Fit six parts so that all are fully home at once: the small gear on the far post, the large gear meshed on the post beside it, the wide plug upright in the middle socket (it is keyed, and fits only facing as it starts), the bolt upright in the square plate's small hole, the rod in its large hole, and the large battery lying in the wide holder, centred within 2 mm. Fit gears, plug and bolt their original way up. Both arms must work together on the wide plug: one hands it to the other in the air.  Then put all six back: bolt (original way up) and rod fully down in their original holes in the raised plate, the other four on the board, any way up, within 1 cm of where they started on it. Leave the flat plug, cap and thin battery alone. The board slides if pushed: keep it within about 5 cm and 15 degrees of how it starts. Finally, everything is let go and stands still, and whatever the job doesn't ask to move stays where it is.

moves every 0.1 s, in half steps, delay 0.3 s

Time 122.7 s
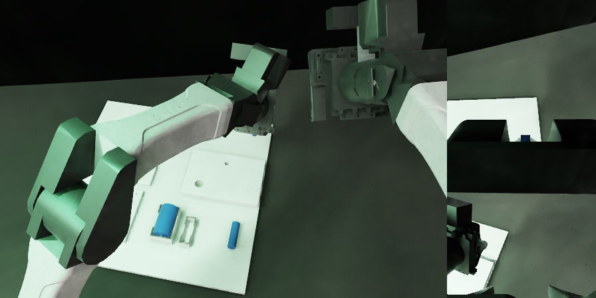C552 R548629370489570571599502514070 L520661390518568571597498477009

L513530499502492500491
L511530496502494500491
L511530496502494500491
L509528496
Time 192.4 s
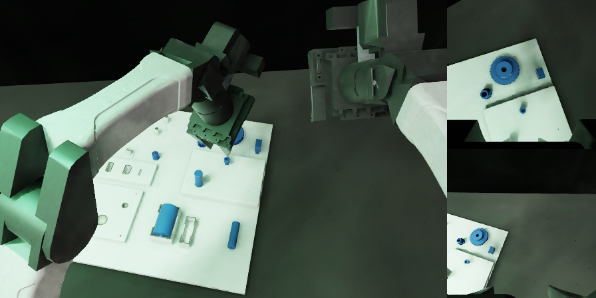C552 R548629370489570571599502514070 L502657371524590536588496452038

L421502422472470516505
L425508423472472516500
L431510427474474515500
L437510434476476513500
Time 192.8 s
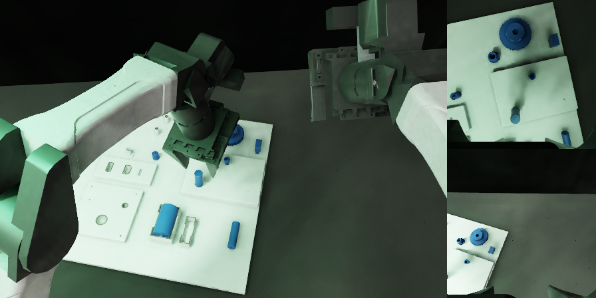C552 R548629370489570571599502514070 L492658360516595525592495462051

L448504449481478512500
L459506464486482509500
L467508472490484508500
L469512474490486508500
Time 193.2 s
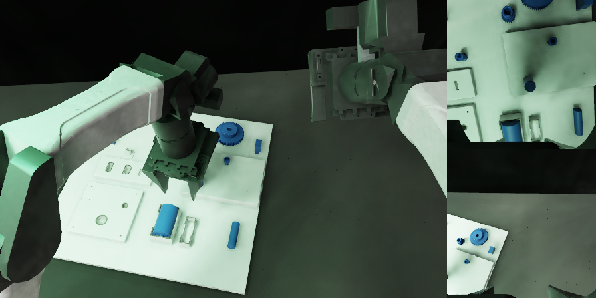C552 R548629370489570571599502514070 L484661350508599514595496471050

L474508480492486506500
L476504486495486505500
L479502491497488505500
L484502496499490504500
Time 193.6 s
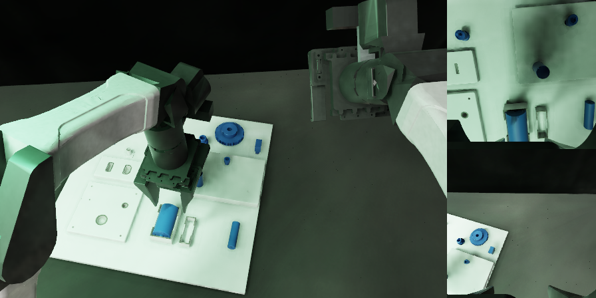C552 R548629370489570571599502514070 L481664346505600508597497474050

L487504501501490502500
L489508502501490502500
L491504504503492503500
L492500508503492503500
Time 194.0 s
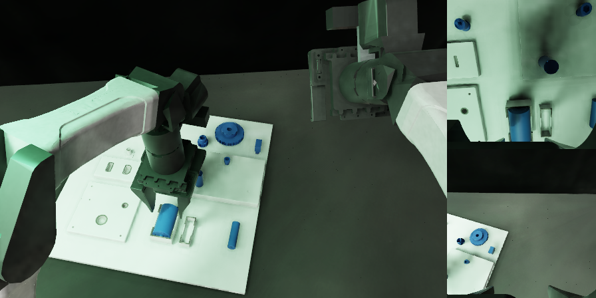C552 R548629370489570571599502514070 L479666344504600506597498476050

L492496508503492503500
L492496506503492503500
L492496506503492503500
L492496506503492503500
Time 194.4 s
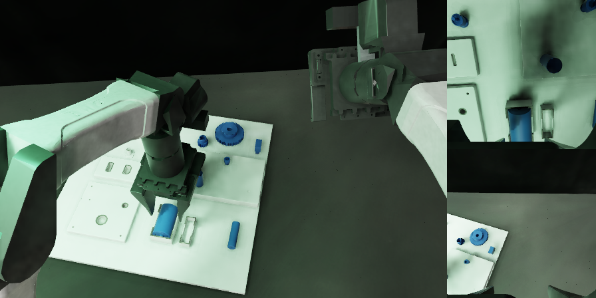C552 R548629370489570571599502514070 L479667344503600506597498477050

L492496506502492500500
L493496504
L493496504
L498496501
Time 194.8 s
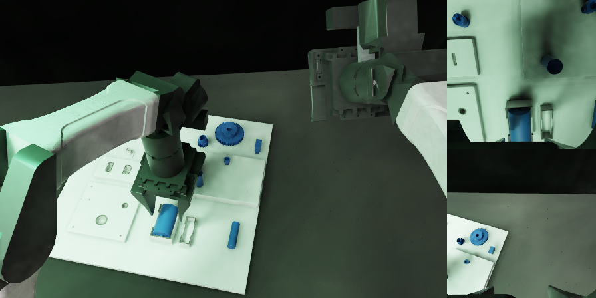C552 R548629370489570571599502514070 L479668344503600506598498478050

hold
hold
hold
hold
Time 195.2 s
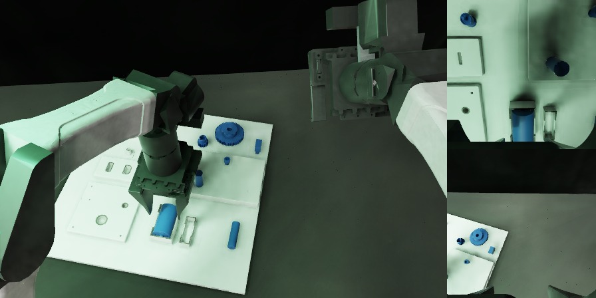C552 R548629370489570571599502514070 L478667345503600506598498481050

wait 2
L500504500
L500508500
L500516502
L498522501500502502500
L498520501
L500522502
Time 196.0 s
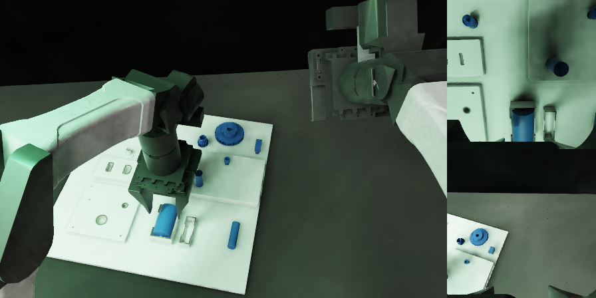C552 R548629370489570571599502514070 L478667345503600507598498481050

L500524502
L498528501
L498528501
L498526501
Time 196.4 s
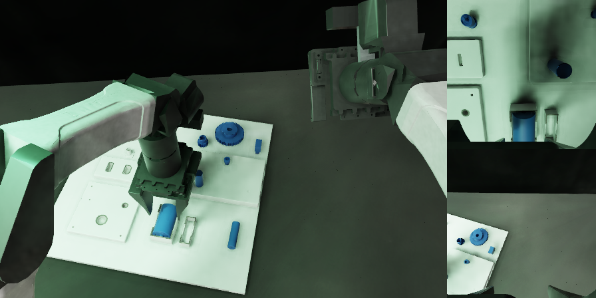C552 R548629370489570571599502514070 L478669345503600508598499481050

L498522501
L498520501
L498518500
L496518499
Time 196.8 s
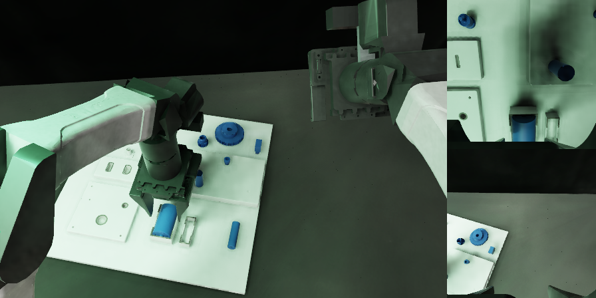C552 R548629370489570571599502514070 L478670345503600509598498481050

L497518497
L497518497
L497516497
L497510497
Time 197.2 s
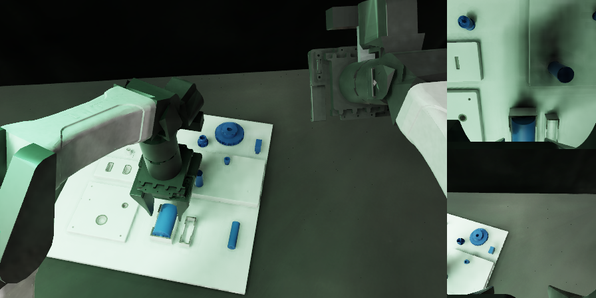C552 R548629370489570571599502514070 L478671346503600509598498481050

L498504500
hold
hold
hold
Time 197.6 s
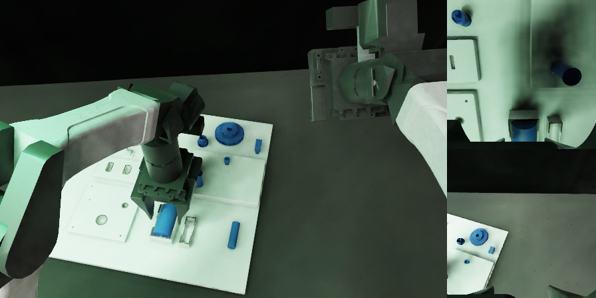C552 R548629370489570571599502514070 L478673345502600507598499481050

L500498500502500500460
L500498500502500500460
L500498500502500500464
L502498500500500500473
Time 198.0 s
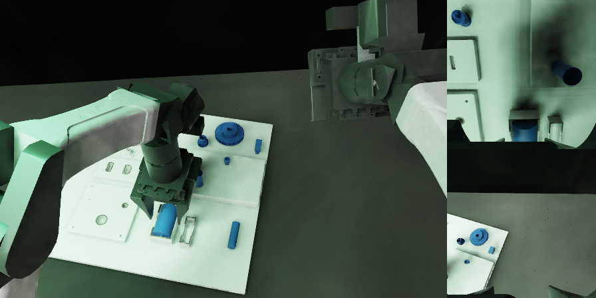C552 R548629370489570571599502514070 L478673345502600507598499480043

L502498500500500500473
L502498500500500500473
L502492500
L502486500
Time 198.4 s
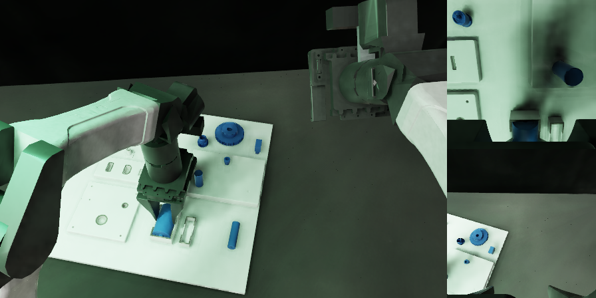C552 R548629370489570571599502514070 L478673345502600507598500480027

L502472500
L502458499
L502440499
L502428499
L507424496
L514420493
L538432486500498498490
L561444475
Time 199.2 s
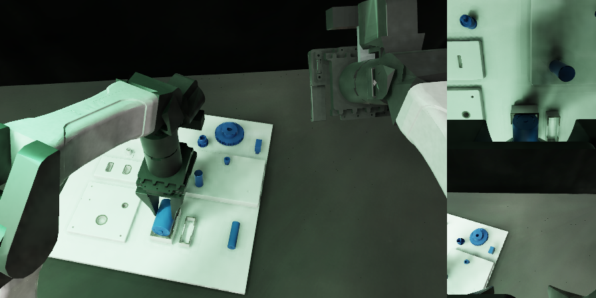C552 R548629370489570571599502514070 L478668346501600506598500480027

L582468466
L591490463496494499490
L575506468496490501490
L557518476495488503490
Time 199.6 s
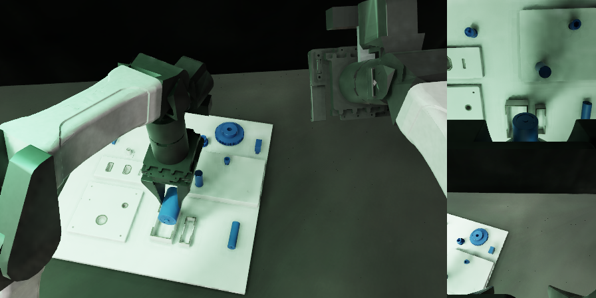C552 R548629370489570571599502514070 L483660346503600509598499479027

L544518486498488501490
L540518495500490500490
L535508500502492499490
L530510505505494497490
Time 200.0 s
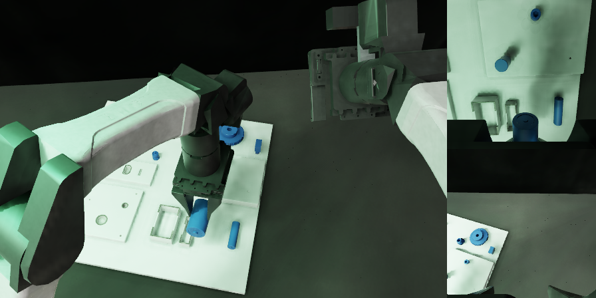C552 R548629370489570571599502514070 L494663341502600506598500479027

L525510508505494495490
L522512509505496495490
L519518506503496497490
L514522501
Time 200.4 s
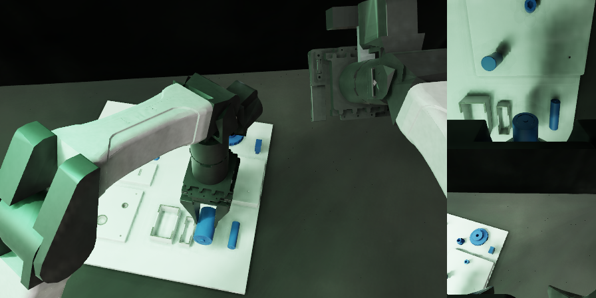C552 R548629370489570571599502514070 L497666340500600505598501481027

L511526496
L510526494
L510520494
L511514496
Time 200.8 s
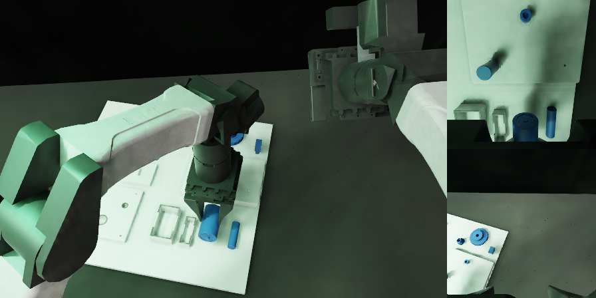C552 R548629370489570571599502514070 L498668342502600507598499482027

L511510496
L509508496
L510506494
L508506494
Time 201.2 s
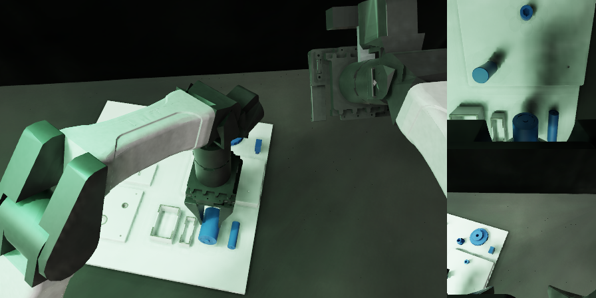C552 R548629370489570571599502514070 L498670342502600507598499482027

L508506494
L506504493
L503502497
hold
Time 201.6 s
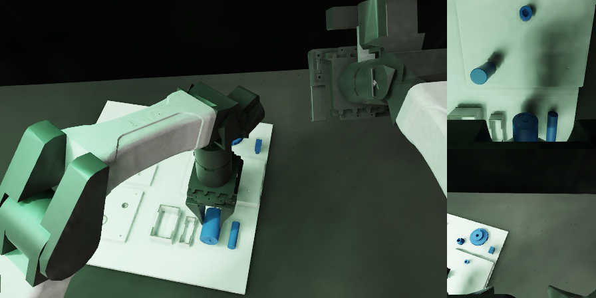C552 R548629370489570571599502514070 L499671342502600507598499483027

hold
hold
L500504500
L500510500
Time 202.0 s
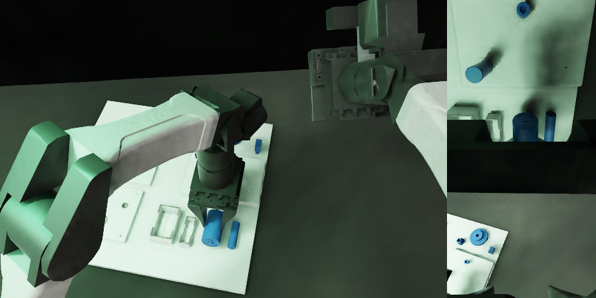C552 R548629370489570571599502514070 L499671341502600507599499483027

L500514500
L500514500
L502510500
L501504502
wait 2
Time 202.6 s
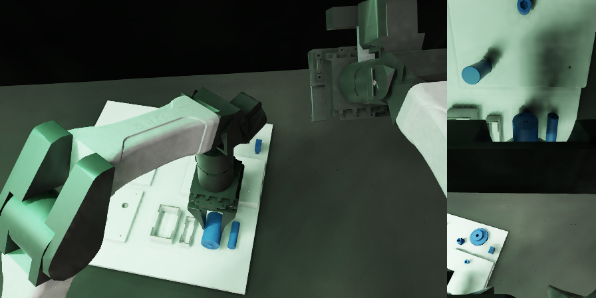C552 R548629370489570571599502514070 L499673341501600507599500483027

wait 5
L502496500
L500490500
L500490500502500499523
L502490500502500499523
L500490500502500499522
L500488500
L498486500
L499486498
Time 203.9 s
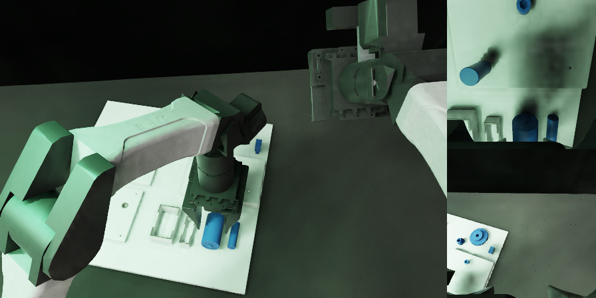C552 R548629370489570571599502514070 L499673341502600507599499483048

L499486498
L499486498
L499478498
L499470498
L499450498
L502430500
L503412505
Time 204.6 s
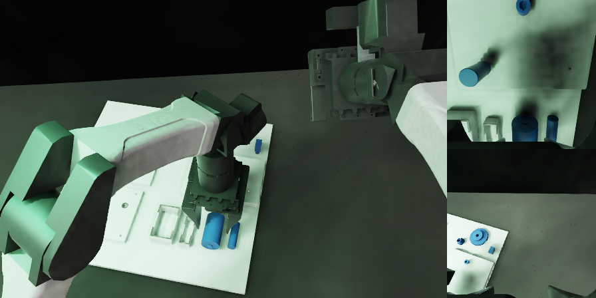C552 R548629370489570571599502514070 L499674341502600507599500483049

L501404502507502497500
L499408498515506495500
L495412495524510493500
L495420495535514492505
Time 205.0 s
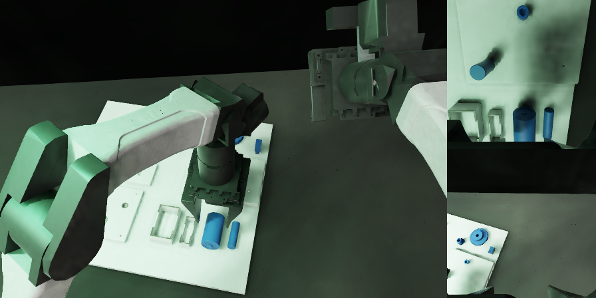C552 R548629370489570571599502514070 L500667341502600507599500483049

L494430499541518491505
L495444505545520490506
L502448517548522488500
L505450524548520488500
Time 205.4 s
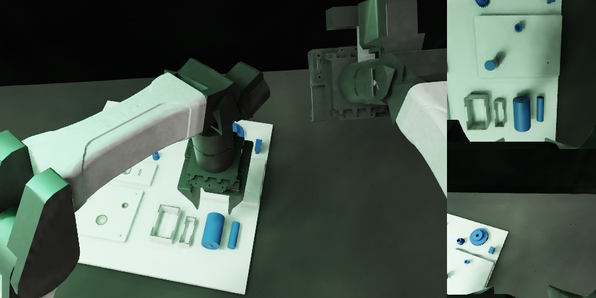C552 R548629370489570571599502514070 L500655340506598518598498480053

L510448527548520488500
L508456527542518489500
L507464522533514491500
L505476522522510495500
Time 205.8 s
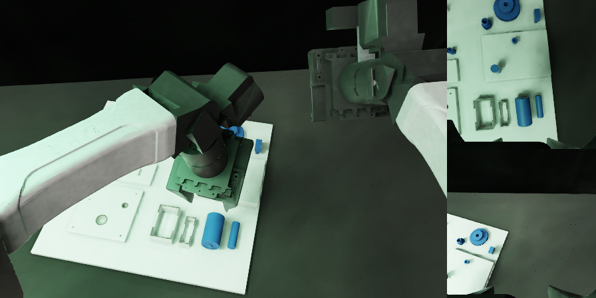C552 R548629370489570571599502514070 L499648339513593536596498471056

L506484518515508497500
L506490512510506500500
L502492509508506500500
L501494506506504501500
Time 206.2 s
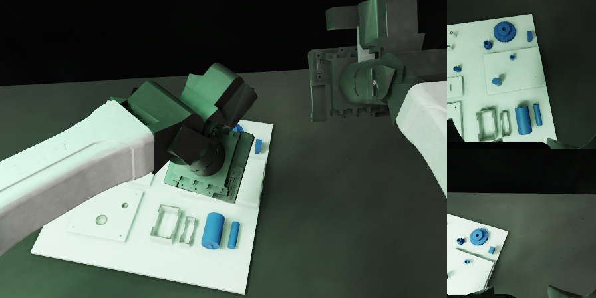C552 R548629370489570571599502514070 L499644340519587546594498466056

L501494506506504501500
L499494504506504501500
L500494502
L500496500
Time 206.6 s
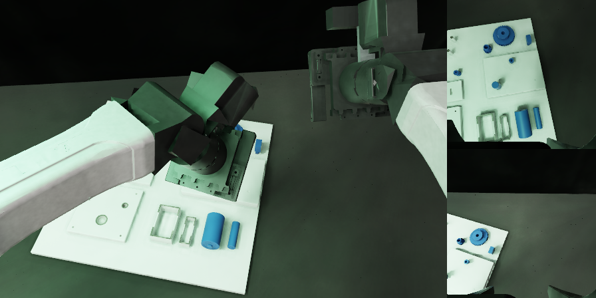C552 R548629370489570571599502514070 L500643341519586548594498465056

hold
hold
hold
hold
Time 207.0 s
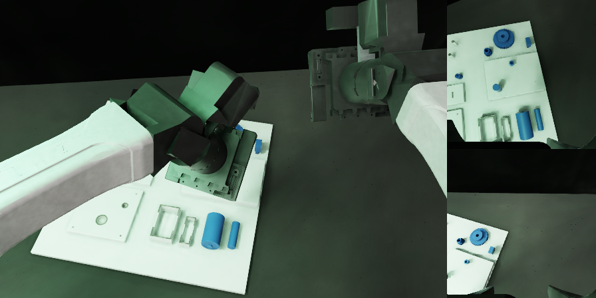C552 R548629370489570571599502514070 L500643342520585549593499464056

hold
hold
hold
hold
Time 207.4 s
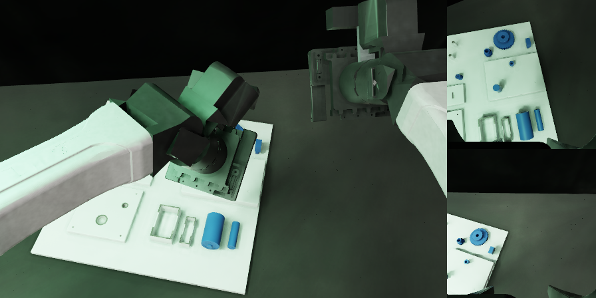C552 R548629370489570571599502514070 L500643342520584550593500464056

hold
hold
hold
hold
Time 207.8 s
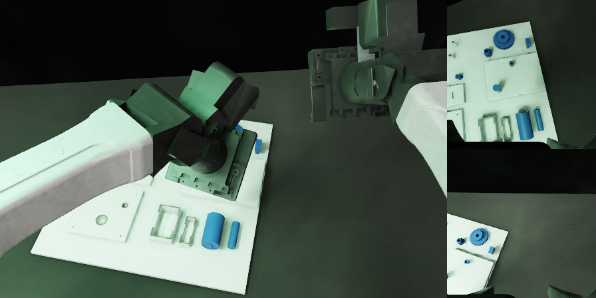C552 R548629370489570571599502514070 L500643342520585550593500464056

hold
hold
hold
hold
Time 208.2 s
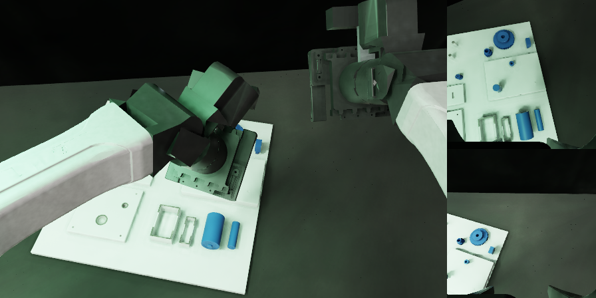C552 R548629370489570571599502514070 L500643342520585550593500464056

done
